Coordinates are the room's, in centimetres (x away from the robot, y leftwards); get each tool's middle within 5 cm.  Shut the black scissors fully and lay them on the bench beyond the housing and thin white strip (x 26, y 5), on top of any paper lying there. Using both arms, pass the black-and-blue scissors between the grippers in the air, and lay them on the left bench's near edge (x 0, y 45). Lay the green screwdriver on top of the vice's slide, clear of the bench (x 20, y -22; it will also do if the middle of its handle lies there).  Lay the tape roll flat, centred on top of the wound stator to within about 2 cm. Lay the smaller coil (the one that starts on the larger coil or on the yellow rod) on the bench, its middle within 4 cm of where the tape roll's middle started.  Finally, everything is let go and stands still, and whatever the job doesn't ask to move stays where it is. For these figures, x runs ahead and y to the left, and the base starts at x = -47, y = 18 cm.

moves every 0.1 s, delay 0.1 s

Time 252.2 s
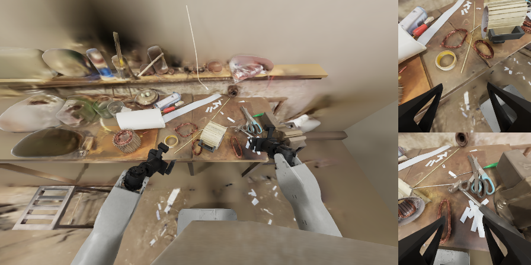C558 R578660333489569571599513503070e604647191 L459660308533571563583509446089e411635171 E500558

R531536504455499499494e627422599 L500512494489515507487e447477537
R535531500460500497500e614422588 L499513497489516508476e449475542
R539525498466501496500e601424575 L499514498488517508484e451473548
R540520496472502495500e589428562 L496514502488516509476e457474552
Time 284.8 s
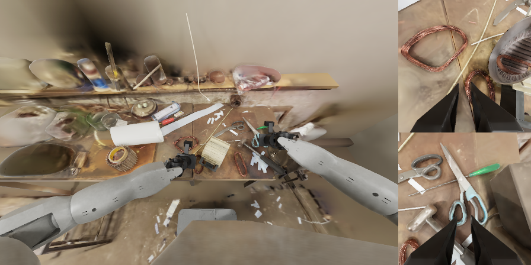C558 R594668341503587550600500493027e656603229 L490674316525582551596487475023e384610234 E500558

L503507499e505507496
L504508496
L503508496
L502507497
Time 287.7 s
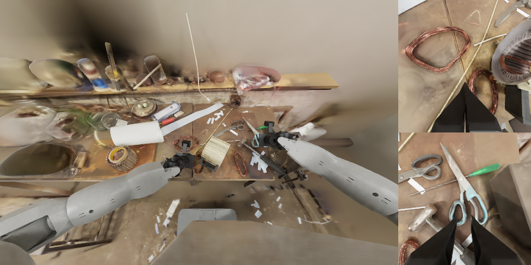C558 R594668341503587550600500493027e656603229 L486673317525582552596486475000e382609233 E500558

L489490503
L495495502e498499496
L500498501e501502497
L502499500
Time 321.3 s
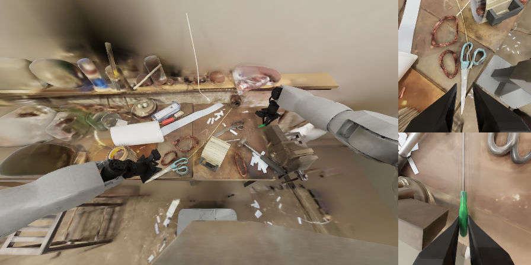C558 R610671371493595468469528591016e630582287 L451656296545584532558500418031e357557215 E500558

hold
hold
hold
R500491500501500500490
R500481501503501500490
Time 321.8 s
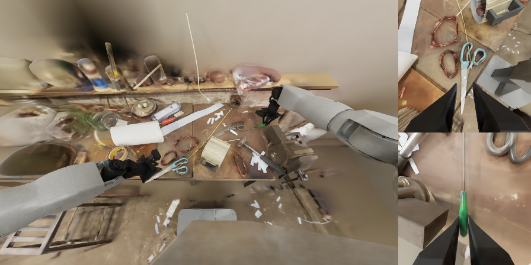C558 R610670371493595469469528591016e631581287 L451656296545584532558500418031e357557215 E500558

R502465503506502500490
R504453505508503500490
R509450497510504500490
R514452488512505500490
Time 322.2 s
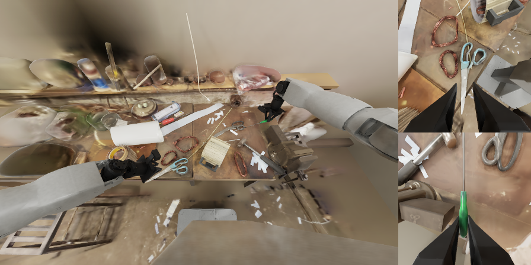C558 R609657371491596475472522593016e639576283 L451656296545584532558500418031e357557215 E500558

R523474469511505500490
R530490456511505500490e551485443
R531506448509504499490e547490439
R530514443508504499490e542492438
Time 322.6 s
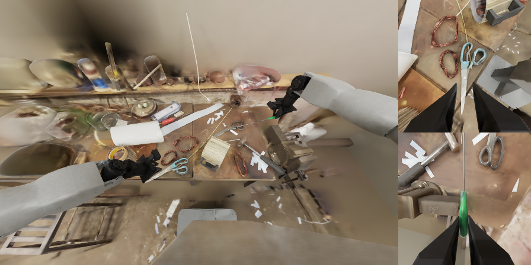C558 R614645365489599490477507597016e653569269 L451656296545584532558500418032e357557215 E500558

R525514451506503499490e533494447
R521511461504503499490e524495458
R514508478
R506503494
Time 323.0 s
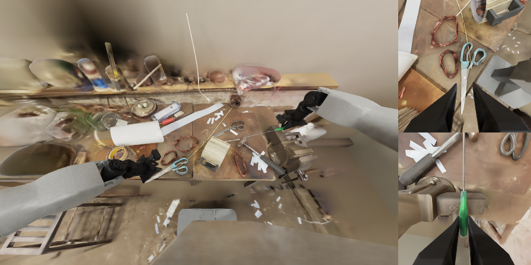C558 R623650348490599497481501598016e664567253 L451656296545584532558500418032e357557215 E500558

R497500502
R496500503
R497500502
R498501502
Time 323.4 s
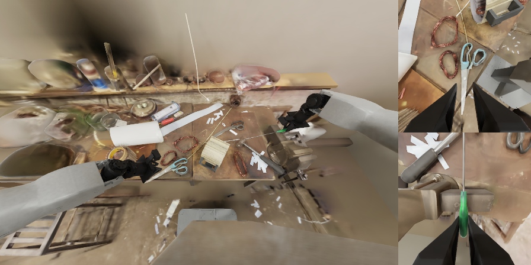C558 R624650347490599497482501598016e665567251 L451656296545584532558500418032e357557215 E500558

hold
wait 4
R498503500
R497505499
R497506499
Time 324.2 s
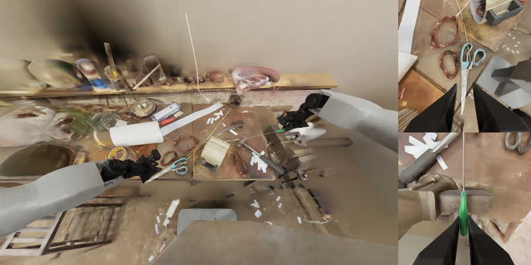C558 R623651348490599498482500598016e665567251 L451656296545584532558500418032e357557215 E500558

R498507499
R498509498
R499507498
R500506498
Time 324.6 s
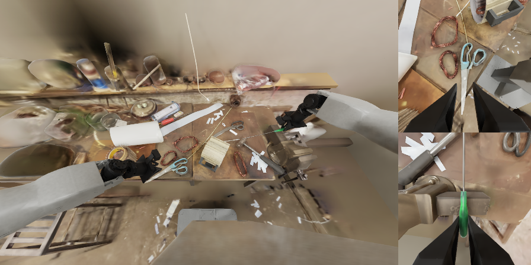C558 R621652349490599499481499598016e664567252 L451656296545584532558500418032e357557215 E500558

R501506498
R501508498
R500509497
R500509497
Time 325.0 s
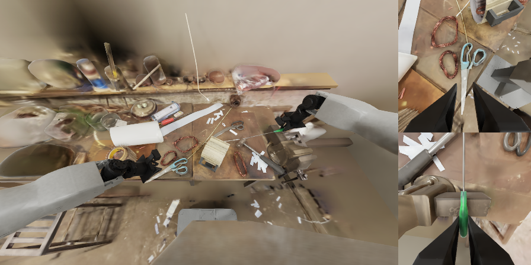C558 R621653349490599499482499598016e664568252 L451656296545584532558500418032e357557215 E500558

R500509497
R501508498
R501508498
R501509498
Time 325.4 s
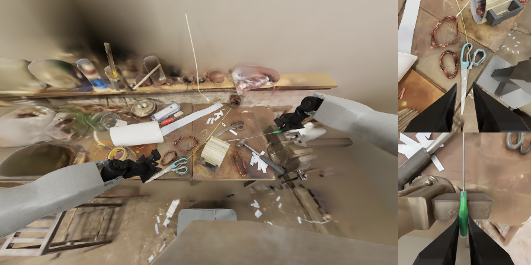C558 R621655349490599499482499598016e664569253 L451656296545584532558500418032e357557215 E500558

R501509498
R500509497
R500509497
R500500500
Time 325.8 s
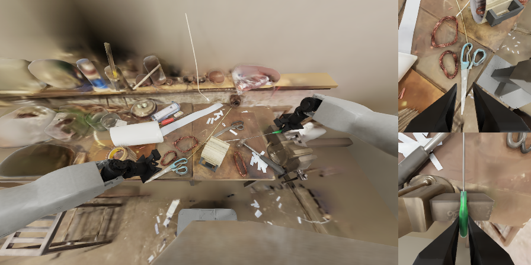C558 R622656349490599499482499598016e663569253 L451656296545584532558500418032e357557215 E500558

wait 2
R500502499
R500502499500500500514
R500502499500500500514
R500501499500500500512
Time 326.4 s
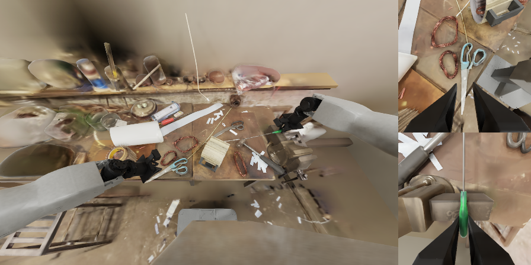C558 R621657349490599499482500598022e663569253 L451656296545584532558500418032e357557215 E500558

hold
hold
hold
hold
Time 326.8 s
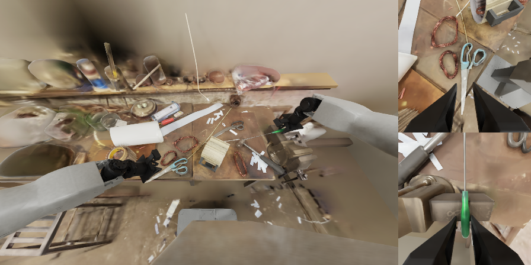C558 R621657349490600499482500598028e663569253 L451656296545584532558500418032e357557215 E500558

R501493500
R501486500
R500479500
R500473501
R503465503
